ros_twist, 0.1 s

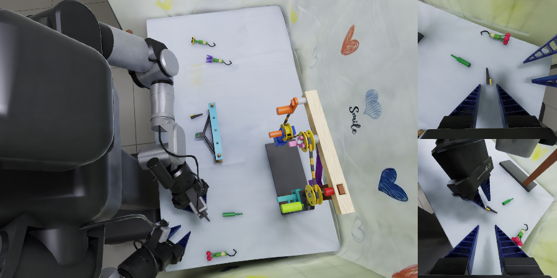R 165 -211 68, 60 47 -65, 77 -58 28, 38. L 222 -149 34, 29 -57 -77, -89 -46 0, 38. Camera 254 -169 970, 3 27 -96, 99 -12 0

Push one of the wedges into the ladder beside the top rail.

right_twist: {linear: {x: 0.000, y: 0.000, z: 0.000}, angular: {x: 0.00, y: 0.00, z: 0.00}}
right_gripper: {position: 0.039}
left_twist: {linear: {x: 0.006, y: -0.009, z: -0.033}, angular: {x: 0.00, y: 0.00, z: 0.00}}
left_gripper: {position: 0.037}
